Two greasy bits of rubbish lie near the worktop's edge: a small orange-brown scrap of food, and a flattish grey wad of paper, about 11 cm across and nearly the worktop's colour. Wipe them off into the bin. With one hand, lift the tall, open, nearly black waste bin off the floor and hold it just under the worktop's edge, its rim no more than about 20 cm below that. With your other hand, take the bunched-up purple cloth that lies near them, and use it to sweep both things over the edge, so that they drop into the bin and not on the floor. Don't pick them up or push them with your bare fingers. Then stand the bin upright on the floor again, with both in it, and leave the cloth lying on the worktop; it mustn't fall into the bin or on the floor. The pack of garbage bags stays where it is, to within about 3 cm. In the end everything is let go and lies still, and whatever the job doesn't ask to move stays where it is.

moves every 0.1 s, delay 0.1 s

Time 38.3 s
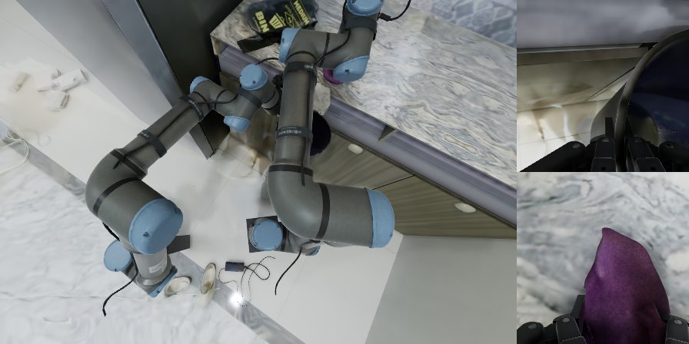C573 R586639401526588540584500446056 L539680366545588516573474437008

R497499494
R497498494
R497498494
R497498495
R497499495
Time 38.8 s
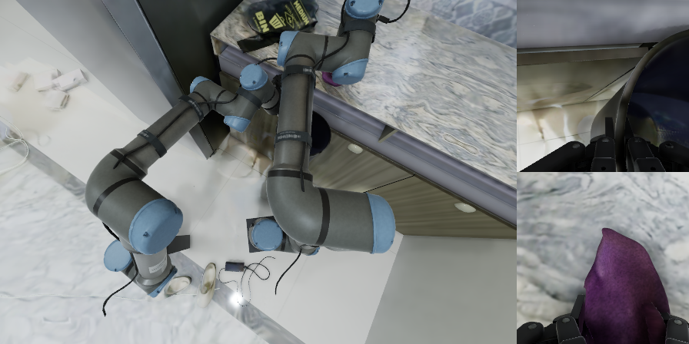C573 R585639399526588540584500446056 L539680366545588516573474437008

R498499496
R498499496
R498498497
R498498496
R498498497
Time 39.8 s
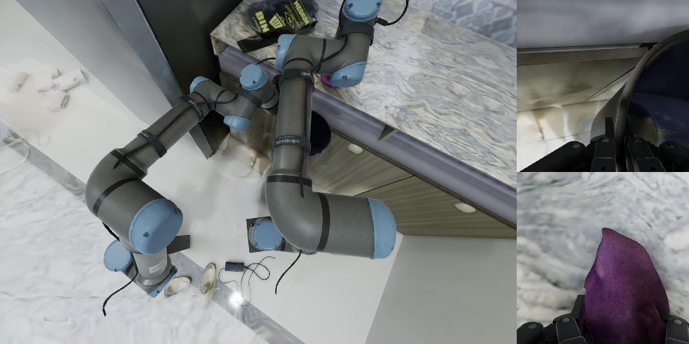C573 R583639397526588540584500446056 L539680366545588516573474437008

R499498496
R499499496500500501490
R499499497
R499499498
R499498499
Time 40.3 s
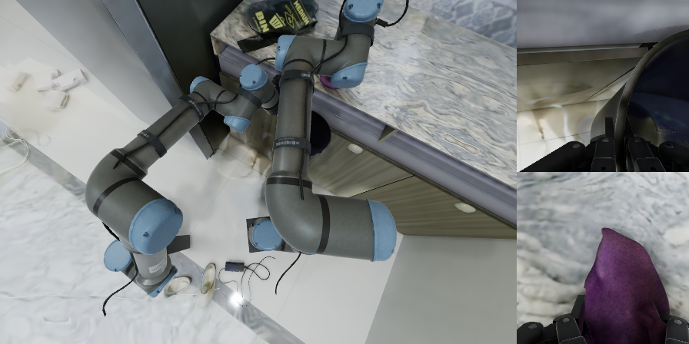C573 R583639396525588540584500446056 L539680366545588516573474437008

R500498499
R500498499
hold
hold
hold
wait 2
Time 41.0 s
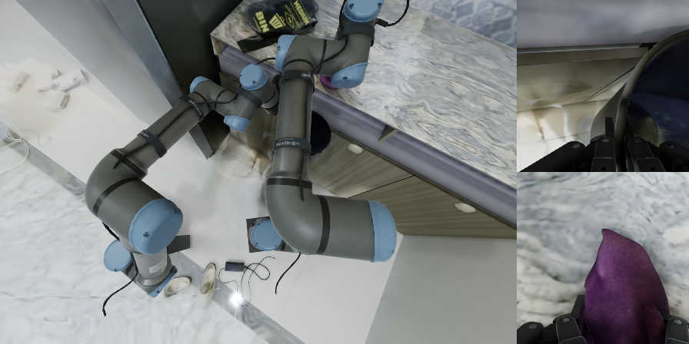C573 R583639396525588540584500446056 L539680366545588516573474437008

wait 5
R500500500500500500532
R500500500500500500532
R500500500500500500532
R500500500500500500525
R500500500500500500513
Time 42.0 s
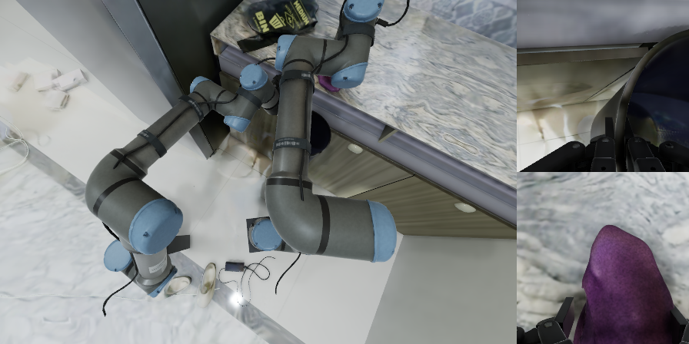C573 R583639396525588540584500446087 L539680366545588516573474437008

hold
hold
hold
hold
hold
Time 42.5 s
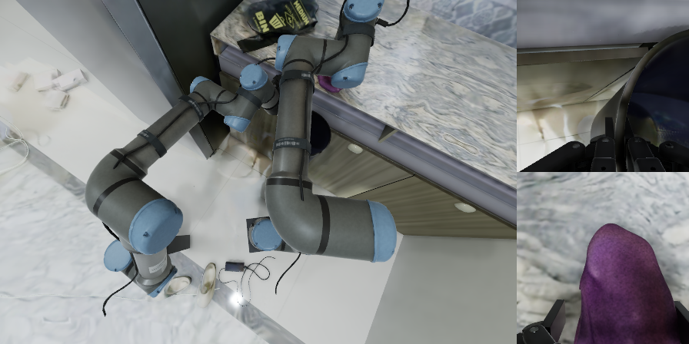C573 R583639396525588540584501446088 L539680366545588516573474437008

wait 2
R499494499 L496501497
R498488498 L492501493
R498484497 L489501491
R498489498 L492499494
R499490498 L492499494
R498489498 L491499494
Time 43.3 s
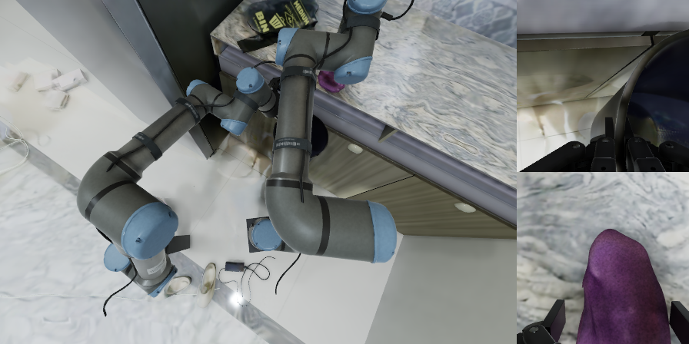C573 R582633395525588540584501446088 L535681363545588516573474437008

R498486498 L490499493
R498488498 L492500494
R499490498 L493500494
R499491498 L493499495
R499491499 L493499495
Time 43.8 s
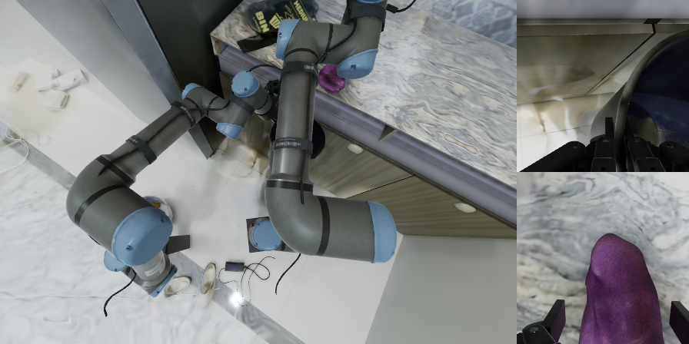C573 R582628394525588540584501446088 L532681361545588516573474437008

R498492499 L494499496
R498494499 L494499496
R499495499 L495499497
R499496499 L495499497
R499496499 L497499498
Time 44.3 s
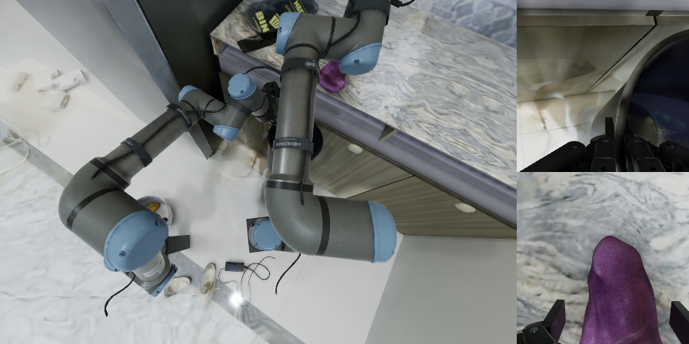C573 R581625393525588540584501446088 L530682359545588516573474437008

R499497499 L498498499
R500495500
R500496500
R499497500
R499499500
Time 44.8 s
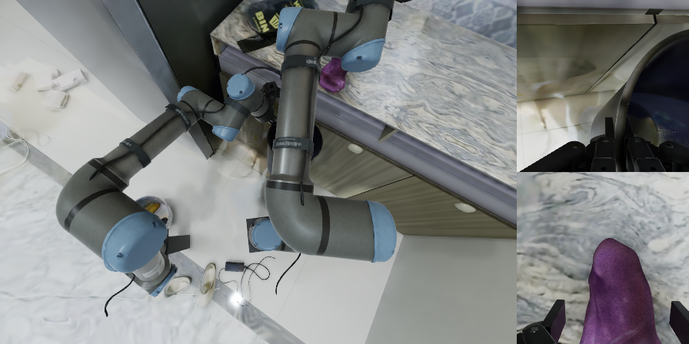C573 R581622393525588540584501446088 L529681359545588516573474437008

R499499500
R500499500
R500500500
R500499500
R500499500
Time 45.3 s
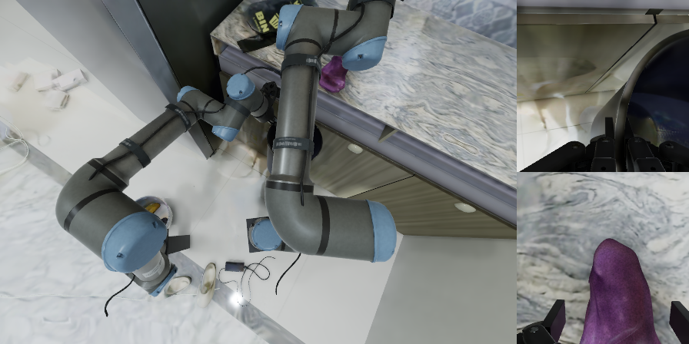C573 R581621393525588540584501446088 L529681359545588516573474437008

R499499500
R499499500
hold
R500499500
R500499500
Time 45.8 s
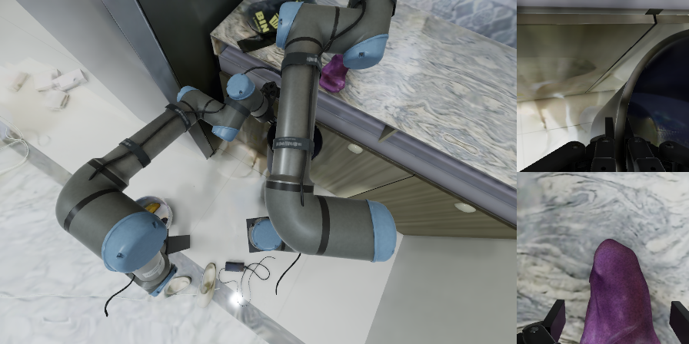C573 R581620392525588540584501446088 L529681359545588516573474437008

hold
hold
R500502501
R500502501
hold
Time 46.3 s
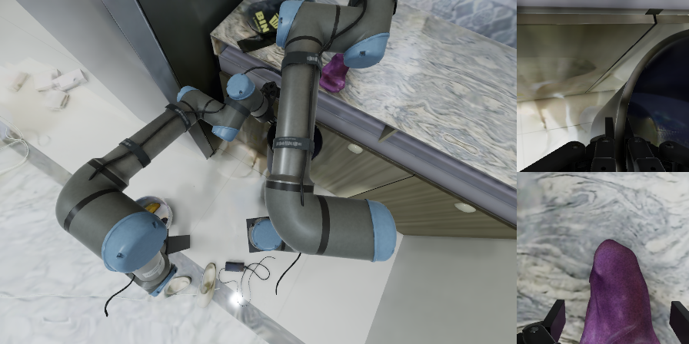C573 R581620392525588540584501446088 L529681359545588516573474437008

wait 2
L499505502
L494516508
L486534516
L476555523500499499492
L467571527
L457583527500498499492
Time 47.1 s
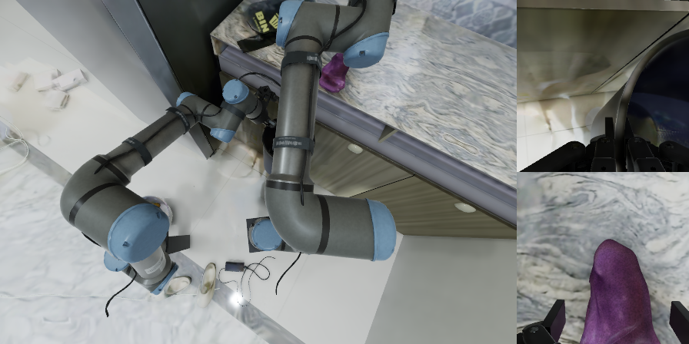C573 R581620392525588540584501446088 L522698366546587517573473437008

L448593524501498500492
L439599517501497500492
L432601508501497500492
L427599498501497499492
L425595486501497499492
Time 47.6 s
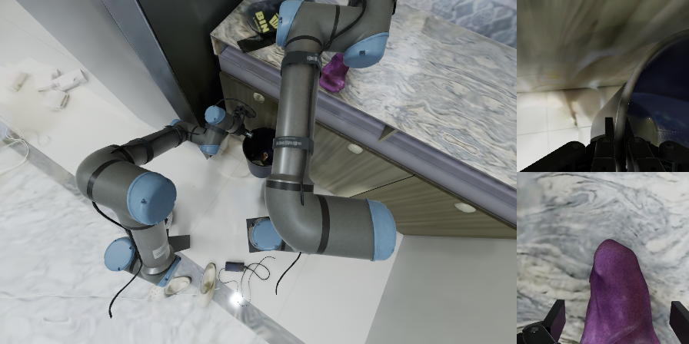C573 R581620392525588540584501446088 L494741372546586520575474440008

L425587475501497499492
L427577464501496500492
L432566457501496499492
L439554451501497499492
L446542449501497499492
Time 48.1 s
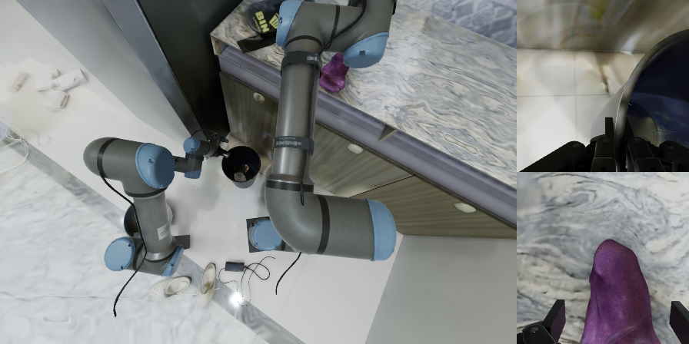C573 R581620392525588540584501446088 L461774357546585525578474443008

L455530448502498500492
L463521452502497499492
L471513457
L478507465
L485503474500499500492
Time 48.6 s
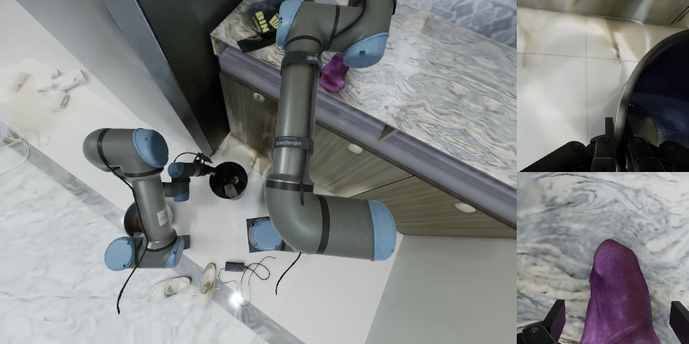C573 R581620392525588540584501446088 L445783336546584528580474445008

L492502484
L497502492
L499502498
L500501499
hold
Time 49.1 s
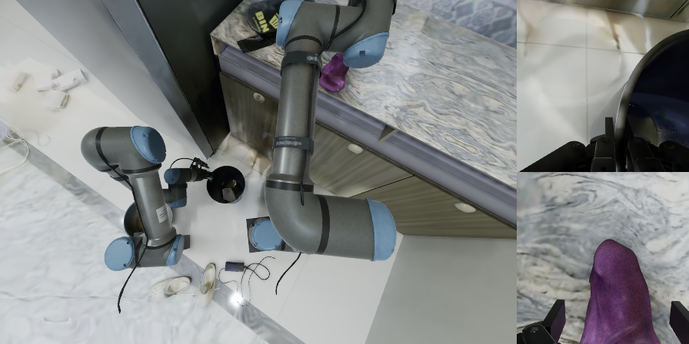C573 R581620392525588540584501446088 L443783332546584529580475446008

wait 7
L500503500
L500506500
L500508501
L500507502
L500506502
L500505501
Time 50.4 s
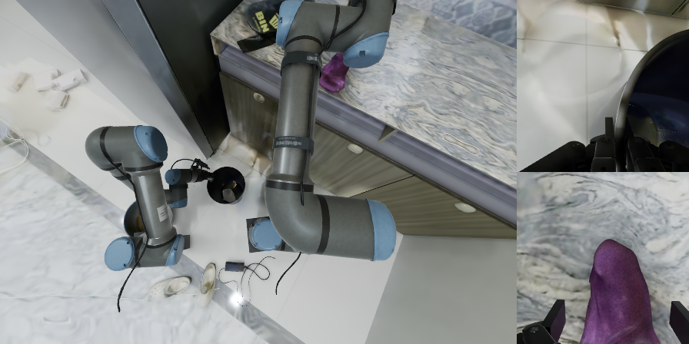C573 R581620392525588540584501446088 L443786332546584528580474446008

L500503501500499501492
L500503501
L499503502
L499503502
L499503502
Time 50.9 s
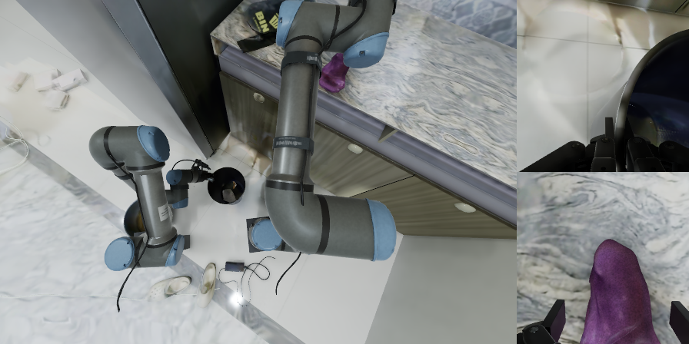C573 R581620392525588540584501446088 L443788332545585528581475447008

L500502502
L500502502
L500502502
L500503501
L500503501
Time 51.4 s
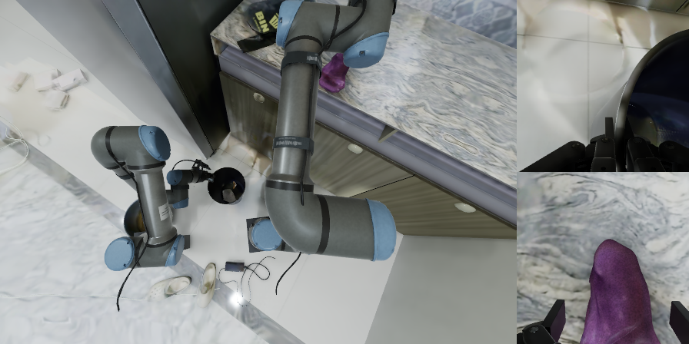C573 R581620392525588540584501446088 L443790332545585528581475447008

L499502501
L499502502
L499502502
L500503502
L500502502
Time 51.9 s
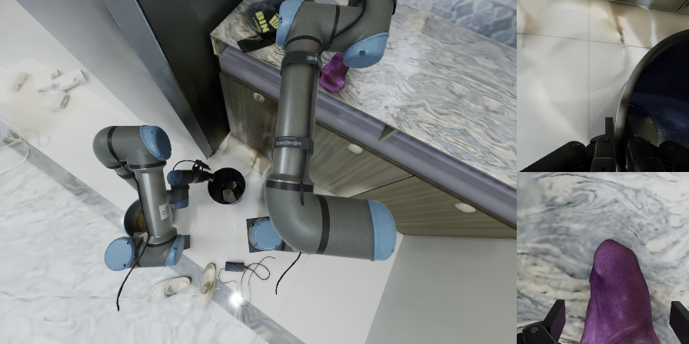C573 R581620392525588540584501446088 L443791332545585528581475447008

hold
hold
hold
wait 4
L500500500500500500540
L500500500500500500540
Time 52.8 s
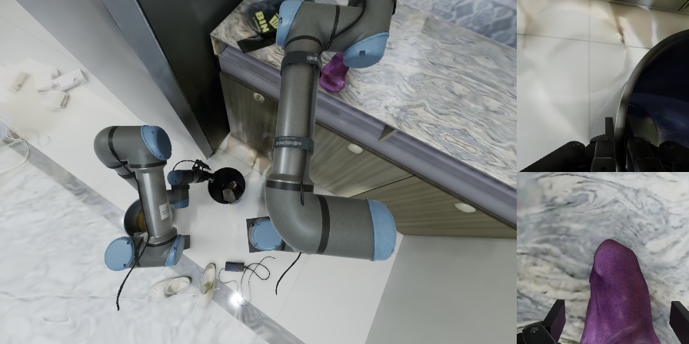C573 R581620392525588540584501446088 L443791332545584529581475447015

L500500500500500500540
L500500499500500500540
L500500499500500500536
L500500499500500500522
L500501499500500500509
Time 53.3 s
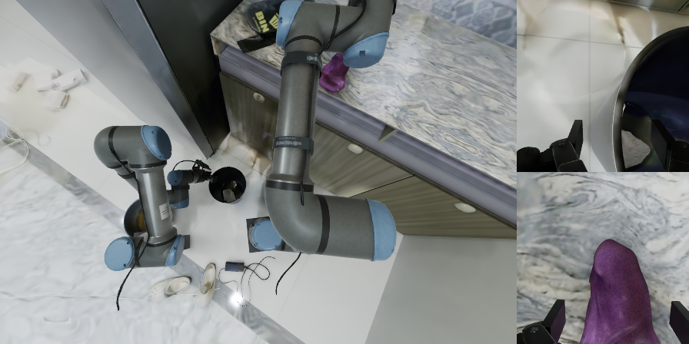C573 R581620392525588540584501446088 L443791332545584529581475447070

hold
hold
hold
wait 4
L499494500
L499488499
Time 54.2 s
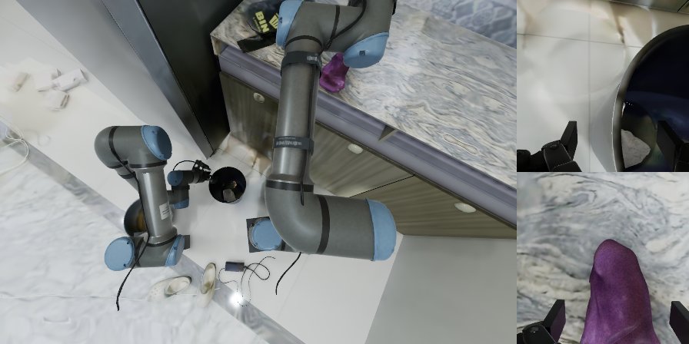C573 R581620392525588540584501446088 L442790332545584529581475447070

L498483498
L498486498
L498486499
L498485499
L498483499
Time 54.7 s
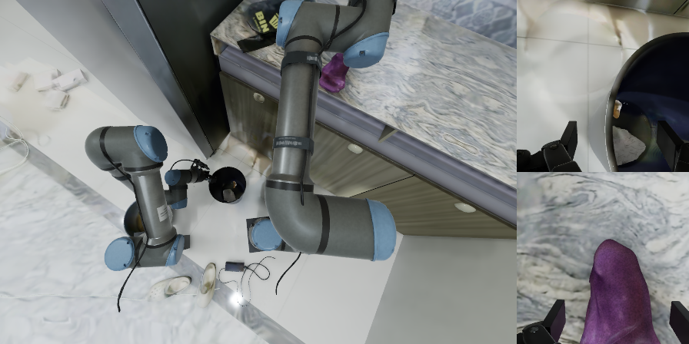C573 R581620392525588540584501446088 L442784331545584529581475447070

L498486498
L498486498
L498485498
L498483499
L499486499
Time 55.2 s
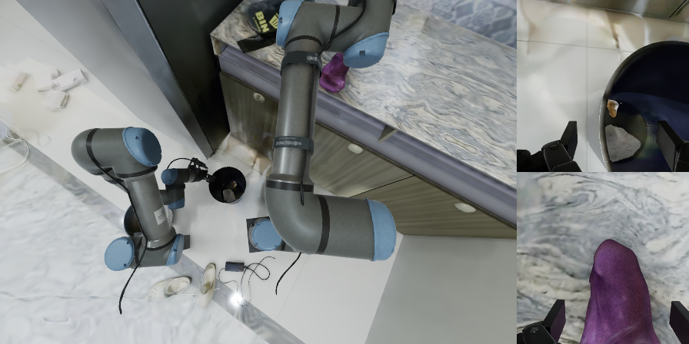C573 R581620392525588540584501446088 L441777330545584529581475447070

L498486499
L498485498
L498483498
L498486498
L499492500
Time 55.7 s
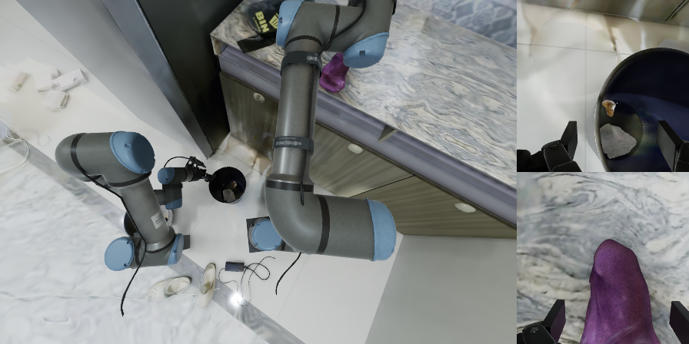C573 R581620392525588540584501446088 L440771329545584529581475447070

L499497500
hold
hold
hold
hold
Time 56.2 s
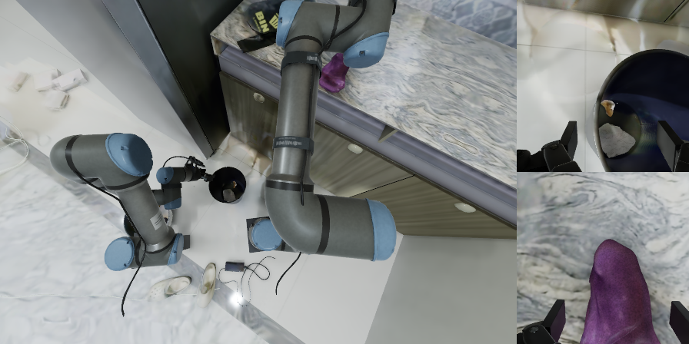C573 R581620392525588540584501446088 L440770329545584529581475447070

hold
hold
hold
hold
hold
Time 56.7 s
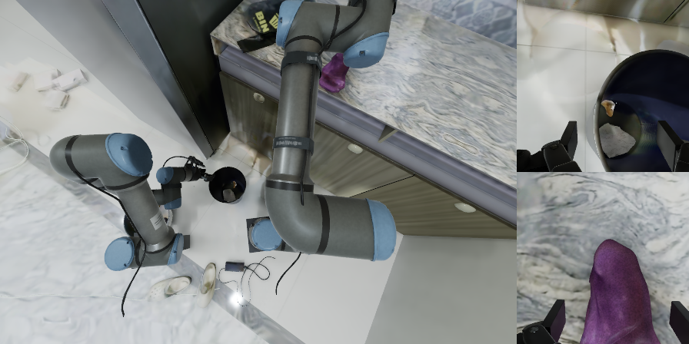C573 R581620392525588540584501446088 L440770329545584529581475447070

hold
hold
hold
